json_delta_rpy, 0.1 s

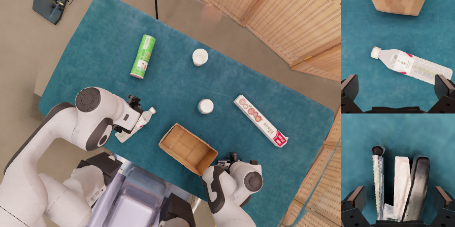R 419 -306 24, 0 0 -100, -86 -51 0, 75. L 390 195 263, 1 -22 -98, -100 -1 -1, 85. Camera 445 51 1196, 3 2 -100, 51 -86 0

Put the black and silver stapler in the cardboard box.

{"right": {"position": {"x": -0.1, "y": 0.0, "z": -0.7}, "rotation": {"roll": 0.0, "pitch": 0.1, "yaw": -0.1}, "grip": 0.39}, "left": {"position": {"x": 10.2, "y": -7.2, "z": -7.6}, "rotation": {"roll": -2.0, "pitch": -0.1, "yaw": 0.4}}}
